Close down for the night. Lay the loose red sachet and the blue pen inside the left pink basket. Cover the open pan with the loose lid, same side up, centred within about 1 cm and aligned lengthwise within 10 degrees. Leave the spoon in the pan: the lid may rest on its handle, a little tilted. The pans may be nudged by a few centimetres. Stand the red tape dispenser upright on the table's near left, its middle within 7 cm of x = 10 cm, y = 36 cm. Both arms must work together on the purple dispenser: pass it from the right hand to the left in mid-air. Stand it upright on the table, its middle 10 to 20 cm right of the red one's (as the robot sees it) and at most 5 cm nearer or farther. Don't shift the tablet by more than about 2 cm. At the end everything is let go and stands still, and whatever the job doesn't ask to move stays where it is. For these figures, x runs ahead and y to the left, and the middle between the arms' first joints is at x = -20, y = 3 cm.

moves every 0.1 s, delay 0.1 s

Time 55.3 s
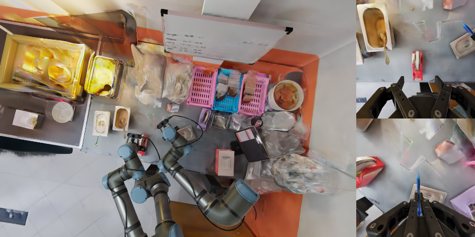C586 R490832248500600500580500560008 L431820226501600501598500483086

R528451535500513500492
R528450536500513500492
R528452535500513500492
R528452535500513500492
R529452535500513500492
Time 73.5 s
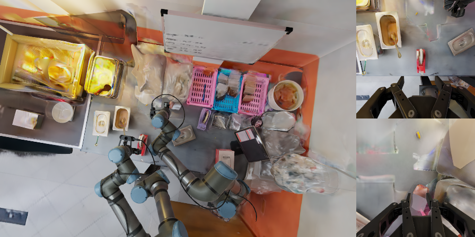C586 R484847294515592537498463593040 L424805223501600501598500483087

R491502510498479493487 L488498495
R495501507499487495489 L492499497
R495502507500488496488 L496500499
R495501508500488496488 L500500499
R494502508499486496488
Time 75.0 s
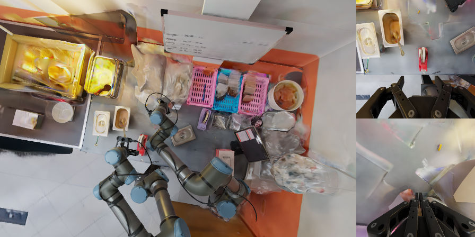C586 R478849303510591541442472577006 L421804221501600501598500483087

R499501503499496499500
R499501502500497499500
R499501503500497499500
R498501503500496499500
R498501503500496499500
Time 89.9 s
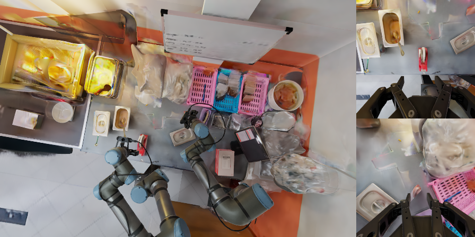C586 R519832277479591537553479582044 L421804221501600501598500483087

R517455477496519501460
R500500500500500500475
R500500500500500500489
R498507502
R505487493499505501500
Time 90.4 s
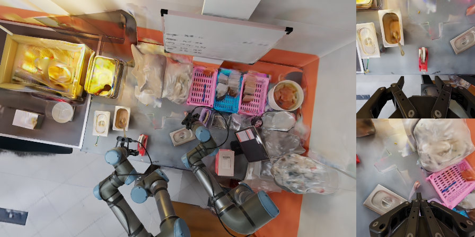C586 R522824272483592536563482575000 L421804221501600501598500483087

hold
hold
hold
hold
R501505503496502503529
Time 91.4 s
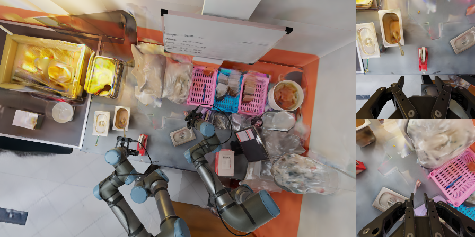C586 R523826274476593527570497571036 L421804221501600501598500483087

R501510506492504508535
R501511506492504507524
R502512506493504507520
R501510506494503505508
R501509506495502504500
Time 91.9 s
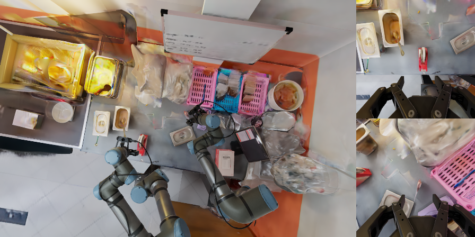C586 R524831276466593517573515566077 L421804221501600501598500483087

R501508506496502503500
R501508504496502503500
R500507504497502503500
R500506504497501503500
R501506504497501503500
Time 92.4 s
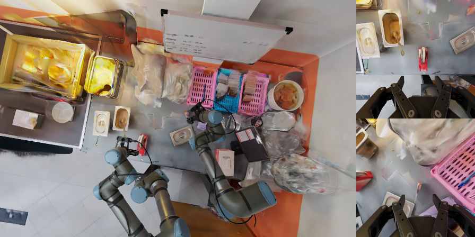C586 R524835278462592512574523563077 L421804221501600501598500483087

R501505504498501502500
R501505503498501502500
R500505502498501502500
R500504502
R500503502499501501500
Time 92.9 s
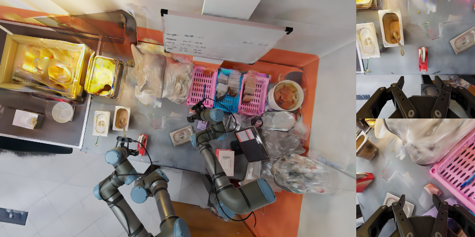C586 R525837279459590510574527561077 L421804221501600501598500483087

R500502502499501501500
R500503503
R500503502499501501500
R500503502499501501500
R500502502
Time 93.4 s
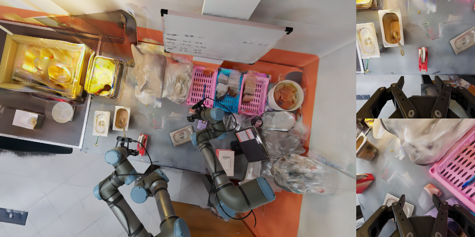C586 R525839280457590509575529560077 L421804221501600501598500483087

R500502502499500501500
R500502502499500501500
R500502502498500501500
R500502502
R500502502499501501500
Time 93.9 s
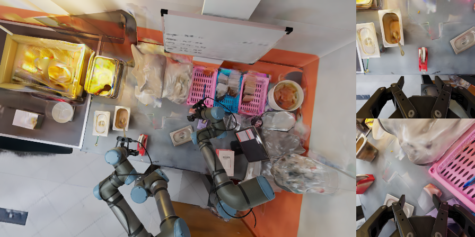C586 R525840281456590507575532559077 L421804221501600501598500483087

R500503501
R500503501499501501500
R500503501
hold
hold
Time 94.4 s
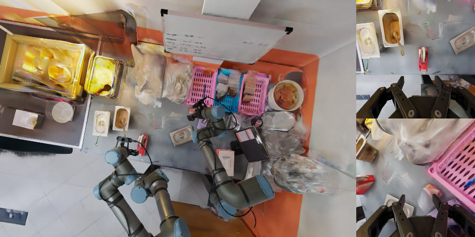C586 R525841281455589507575533558077 L421804221501600501598500483087

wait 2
R505482506496507501500
R510465512492515502500
R513451517490520502500
R513450516490520501500
R513450516491519501500
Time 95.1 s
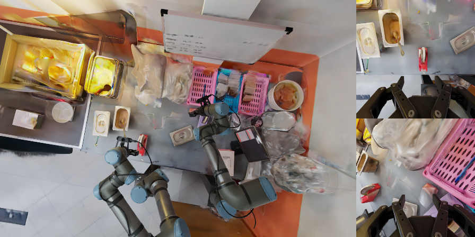C586 R528829285455589506583539540077 L421804221501600501598500483087

R513450516491519502500
R513451516491519502500
R513450516490520502500
R508468510494513501500
R503485505497505500500
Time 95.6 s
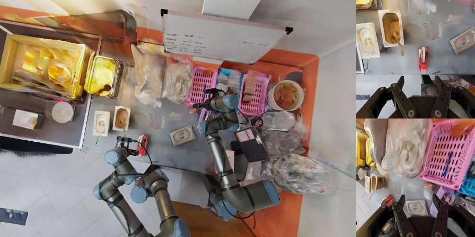C586 R534808293455589506589545507077 L421804221501600501598500483087

hold
hold
hold
hold
R506511498497503497500
R521534494487509491500
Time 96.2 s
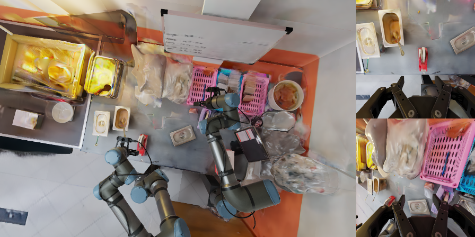C586 R535806293455589506589545505077 L421804221501600501598500483087

R540561486476516482500
R553572479469519476500
R553564475471518475500
R539542480480512482500
R519519490491506491500
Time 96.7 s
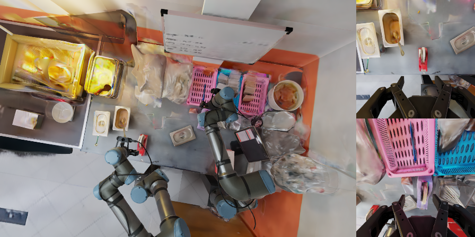C586 R553831285481596478595512472077 L421804221501600501598500483087

R505505498498501498500
hold
hold
hold
hold
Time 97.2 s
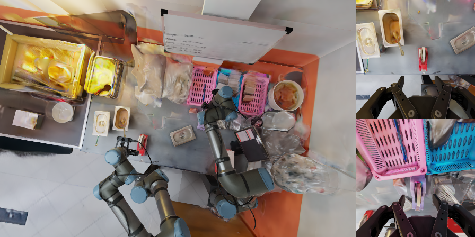C586 R556834283485595474595507468077 L421804221501600501598500483087

R500504499
R499509497
R498513496
R497514496
R497514496
R498514496
R498513496
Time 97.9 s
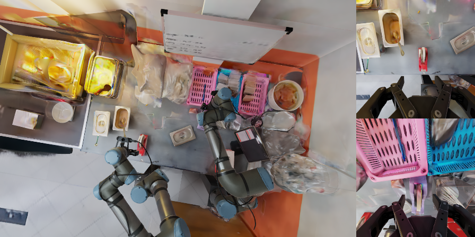C586 R555839282485595474595507468077 L421804221501600501598500483087

R498513496500501500500
R497514496
R497514496
R497514496
R498514496
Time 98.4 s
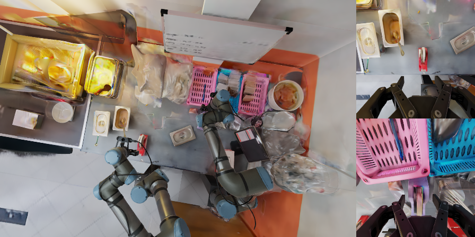C586 R554845281485596475594507468077 L421804221501600501598500483087

R498513496
R498512496
R498507497500500500460
R499503499500500500460
R499500500500500500460
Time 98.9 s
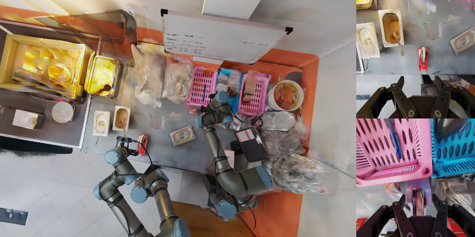C586 R553850279485596475594507467068 L421804221501600501598500483087

R500500500499500500460
R500500500499500500460
R500501500500500500460
hold
hold
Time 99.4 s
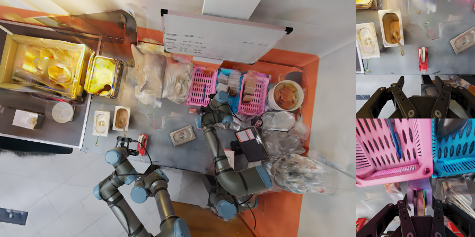C586 R553850279484595474594507467059 L421804221501600501598500483087

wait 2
R499490495
R498479489
R494462483
R492453482
R486451476500504499490
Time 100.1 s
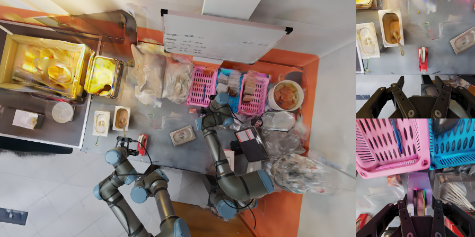C586 R552842275485595474594506467059 L421804221501600501598500483087

R482454471500507498490
R476460464501511496490
R475463462502512495490
R474465460502514494490
R474464460502514494490
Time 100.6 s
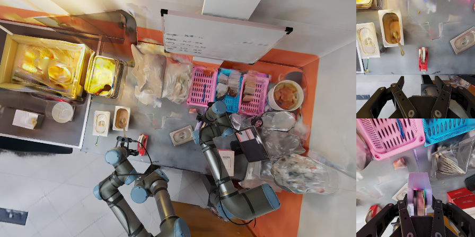C586 R543823261487597478589502455059 L421804221501600501598500483087

R483477474498529492490
R493490488495544490490
R500500500493556488490
R500500500494556488490
R500498500494555488490
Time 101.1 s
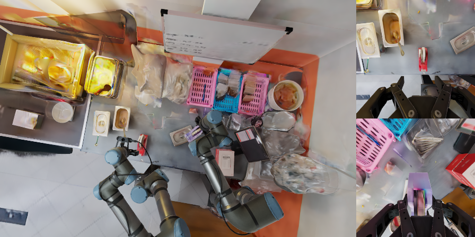C586 R537816253489597479548487413059 L421804221501600501598500483087

R500498500494555489490
R499498500494555489490
R499498500494555489490
R500498500496535493490
R500499500499515497490
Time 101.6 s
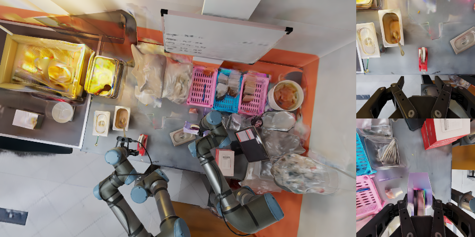C586 R537816253488597479463477410059 L421804221501600501598500483087

hold
hold
R500498500
R500498500
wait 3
R496502502
R486509507503503498490
R471519513507506497490
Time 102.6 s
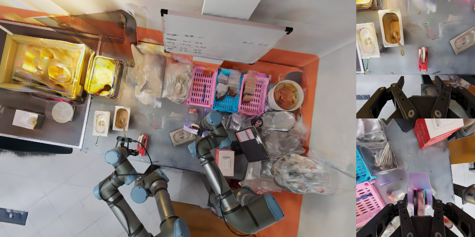C586 R536816253489597481456478413059 L421804221501600501598500483087

R456528517511510495490
R445533517514512496490
R436534516516515498490
R432533512517516501490
R431529507516516503490
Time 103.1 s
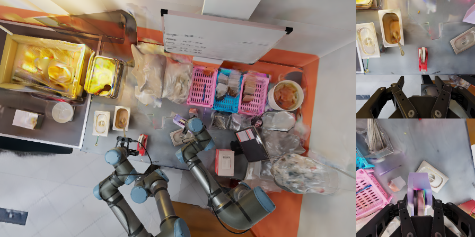C586 R514828261492600502441497420059 L421804221501600501598500483087

R435525501515516505490
R444519498513514506490
R457514496510511506490
R473509497506506504490
R488506498502503502490
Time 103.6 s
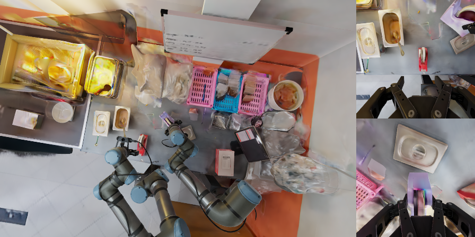C586 R488837262487596525424507435059 L421804221501600501598500483087

R498503499
R501502500
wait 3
L516489500500496500500
L531478500500493500500
L543469500500490500500
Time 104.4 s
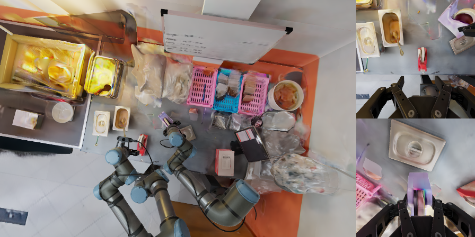C586 R486838262486595527423507436059 L424803221501600500599499485087

L543470500500490500500
L543470500500489500500
L543470500500490500500
L527481500500494500500
L512492500
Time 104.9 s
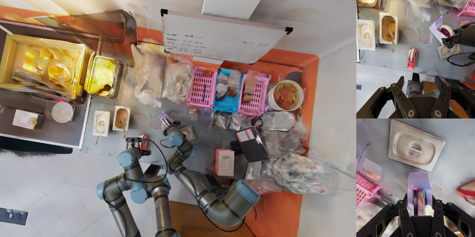C586 R486838262487595527423507436059 L443789221500600500600500501087

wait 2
L501501504500498499500
L505504515499495498500
L510509532497490495500
L517515548495486493500
L523523559493482491500
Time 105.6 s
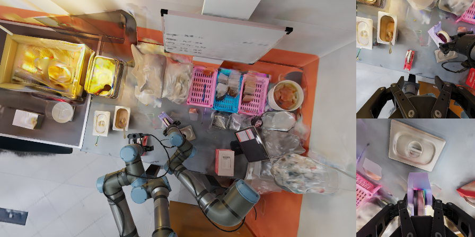C586 R486838262487595527423507436059 L447790228504600498599496510087

L529532566491480491500
L535540569489478491500
L540548567487478492500
L543553561486478493500
L542555553486480495500
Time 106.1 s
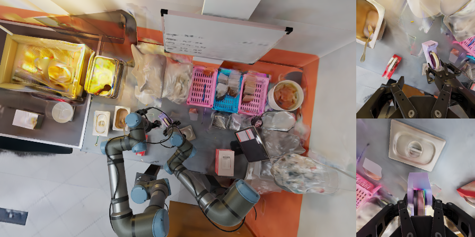C586 R486838262486595527423507436059 L462807257520597486589488543087

L538552542488482496500
L531543531490486498500
L520528518493491499500
L510512509497497500500
L503503502
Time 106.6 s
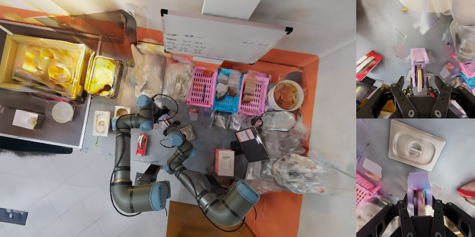C586 R486838262486595527423507436059 L476827273529593476577493564087

hold
hold
hold
R496489502
R493479505
R490471507
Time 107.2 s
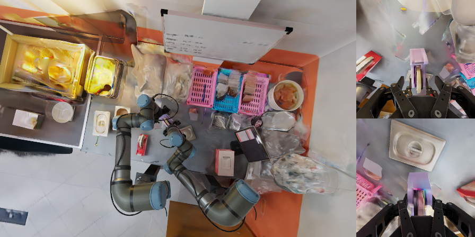C586 R486836262487596526423507436059 L476827273529593476577493564087

R491471507
R492476506
R494479505
R496485503
R497488502
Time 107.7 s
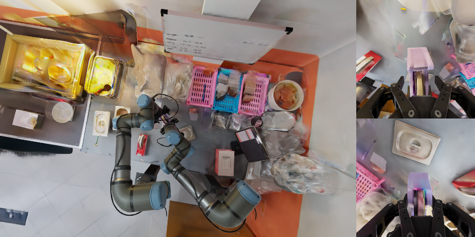C586 R483826265487596526423507436059 L476827273529593476577493564087

R498493501
R498496501
R499497500
R499497500
R499498500
R499498500
R499498500
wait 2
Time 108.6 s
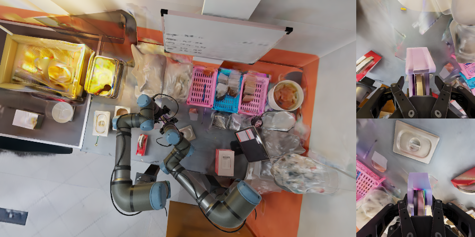C586 R482824265487596526423507436059 L476827273529593476577493564087

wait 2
L500500500500500500460
L500500500500500500460
L500500500500500500460
L500500500500500500460
L500499500500500500460
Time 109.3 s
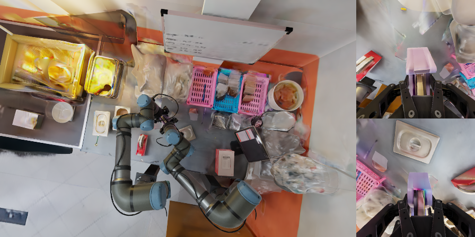C586 R482824265487595527423507436059 L476827273528593476577493564059

L500500500500500500460
L500500500500500500460
hold
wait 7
R500500500500500500529
R500500500500500500529
